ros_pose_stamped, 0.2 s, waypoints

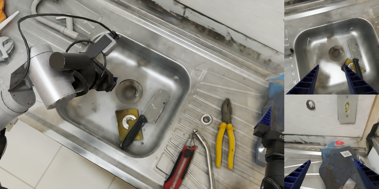R 533 -217 225, 95 15 -28, 15 -99 -4, 103. L 407 281 220, 51 -12 -85, -24 -97 0, 59. Camera 185 45 1029, 25 14 -96, 49 -87 0
right_pose: {position: {x: 0.5332, y: -0.2166, z: 0.2253}, orientation: {x: -0.798, y: -0.048, z: -0.597, w: 0.060}}
right_gripper: {position: 0.1034}
left_pose: {position: {x: 0.4068, y: 0.2813, z: 0.2197}, orientation: {x: 0.955, y: -0.115, z: 0.272, w: 0.031}}
left_gripper: {position: 0.0590}

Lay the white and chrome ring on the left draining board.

left_pose: {position: {x: 0.3906, y: 0.2565, z: 0.1587}, orientation: {x: 0.976, y: -0.118, z: 0.183, w: 0.021}}
left_gripper: {position: 0.0284}
